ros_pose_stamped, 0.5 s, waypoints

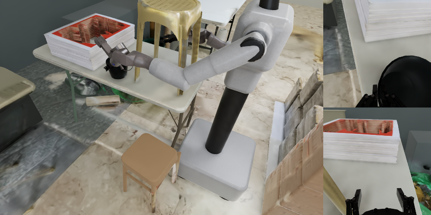R 570 -235 868, 95 16 -27, 16 -99 0, 70. L 711 198 823, 65 -32 -68, -26 -95 20, 7. Camera 2 953 1483, 30 -65 -70, -89 -46 5
right_pose: {position: {x: 0.5705, y: -0.2348, z: 0.8684}, orientation: {x: -0.793, y: -0.064, z: -0.603, w: 0.050}}
right_gripper: {position: 0.0702}
left_pose: {position: {x: 0.7115, y: 0.1982, z: 0.8226}, orientation: {x: 0.914, y: -0.082, z: 0.370, w: 0.143}}
left_gripper: {position: 0.0074}

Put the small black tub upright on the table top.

left_pose: {position: {x: 0.7127, y: 0.1973, z: 0.8208}, orientation: {x: 0.914, y: -0.082, z: 0.371, w: 0.142}}
left_gripper: {position: 0.0385}
